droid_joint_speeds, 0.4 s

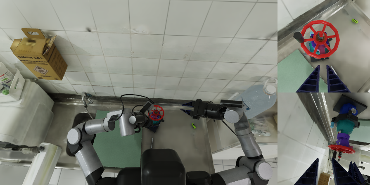R joints -31 -85 1 -99 -127 65 26, 430 -226 281, 40 69 -61, -92 29 -27, 28. L joints -90 56 -40 -118 88 85 46, 367 -10 270, 35 -47 -81, -69 -71 11, 16. Camera 58 50 1170, 48 0 -88, -2 -100 -1

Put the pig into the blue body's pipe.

[0.16, 0.00, -0.15, -0.06, 0.00, 0.01, -0.16, 0.72, -0.04, -0.04, 0.00, -0.08, 0.09, 0.08, -0.23, 0.85]
